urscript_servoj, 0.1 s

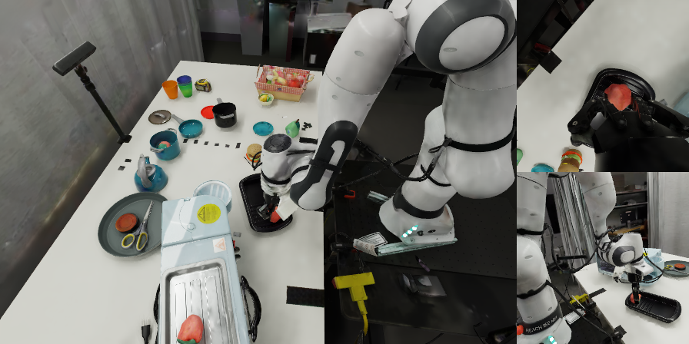R joints 1 19 0 -150 -1 169 44, 413 11 39, -3 0 -100, 66 75 -2, 49. Camera 411 467 823, 8 -63 -78, -99 -13 0
servoj([0.0239, 0.3397, -0.0002, -2.6232, -0.0116, 2.9473, 0.7604])
rq_move(113)

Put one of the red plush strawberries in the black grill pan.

servoj([0.0249, 0.3993, 0.0032, -2.5824, -0.0116, 2.9942, 0.7557])
rq_move(228)
